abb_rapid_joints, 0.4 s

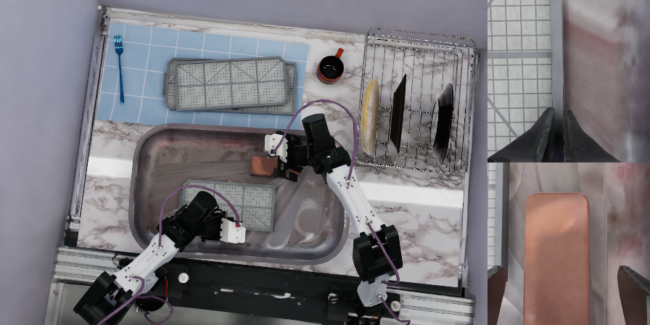R joints 27 116 89 -37 -48 -54, 357 1 103, -8 81 -59, 100 6 -5, 69. L joints -35 69 25 -13 35 43, 159 107 32, 5 -72 -69, -100 -5 -2, 6. Camera 148 55 1505, 14 2 -99, 13 -99 0
T_ROB_R: MoveAbsJ [27.1,115.8,89.4,-36.8,-48.0,-53.7], vmax, fine, tool0;
T_ROB_R: g_MoveTo 69.4;
T_ROB_L: MoveAbsJ [-35.4,69.2,24.9,-13.0,35.2,42.9], vmax, fine, tool0;
T_ROB_L: g_MoveTo 6.3;

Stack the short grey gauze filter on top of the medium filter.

T_ROB_R: MoveAbsJ [17.2,95.4,75.2,-44.2,-43.2,-53.8], vmax, fine, tool0;
T_ROB_R: g_MoveTo 70.3;
T_ROB_L: MoveAbsJ [-35.3,69.4,24.4,-14.4,34.9,43.2], vmax, fine, tool0;
T_ROB_L: g_MoveTo 0.0;
